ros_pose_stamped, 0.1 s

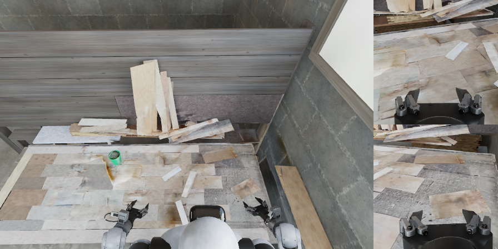R 337 -315 92, 76 27 -59, 31 -95 -2, 81. L 323 309 89, 77 -21 -60, -25 -97 1, 75. Camera -97 48 1228, 67 0 -74, 0 -100 0
right_pose: {position: {x: 0.3369, y: -0.3149, z: 0.0922}, orientation: {x: -0.881, y: -0.135, z: -0.446, w: 0.082}}
right_gripper: {position: 0.0806}
left_pose: {position: {x: 0.3228, y: 0.3086, z: 0.0891}, orientation: {x: 0.888, y: -0.110, z: 0.443, w: 0.061}}
left_gripper: {position: 0.0746}

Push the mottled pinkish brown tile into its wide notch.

right_pose: {position: {x: 0.3595, y: -0.3157, z: 0.0886}, orientation: {x: -0.882, y: -0.138, z: -0.442, w: 0.084}}
right_gripper: {position: 0.0694}
left_pose: {position: {x: 0.3386, y: 0.2883, z: 0.0863}, orientation: {x: 0.886, y: -0.115, z: 0.443, w: 0.072}}
left_gripper: {position: 0.0590}
